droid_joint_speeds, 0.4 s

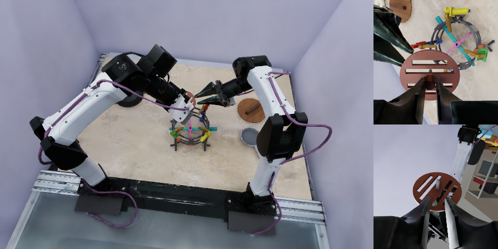R joints 15 111 107 -88 -61 71, 297 -55 286, -25 83 -49, -89 -40 -24, 21. L joints -46 94 110 -72 23 83, 258 6 310, 9 -64 -76, -68 52 -51, 15. Camera -118 -37 864, 47 3 -88, 10 -99 2

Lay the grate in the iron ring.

[-0.20, -0.34, -0.09, 0.06, 0.42, -0.95, 0.74, -0.15, 0.23, 0.07, -0.03, -0.46, -0.12, 1.00]
